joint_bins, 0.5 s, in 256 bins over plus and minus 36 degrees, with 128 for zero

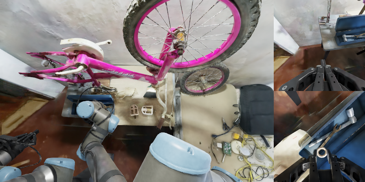R joints -27 -136 -94 -34 81 -79, 469 223 71, 17 4 -98, 62 77 14, 33. L joints -1 -104 -151 -20 54 98, 295 592 143, 61 -8 -79, -13 -99 0, 0. Camera 348 -30 923, 28 3 -96, 4 -100 -2

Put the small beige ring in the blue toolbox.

128 129 126 129 129 129 1 128 128 128 128 128 128 44
